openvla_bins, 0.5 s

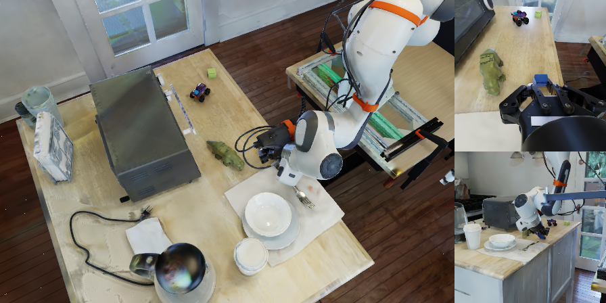R 131 -15 1183, -38 -15 91, 85 -44 28, 32. Camera 1015, 1 -53 -85

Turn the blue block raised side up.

128 123 120 104 140 119 0
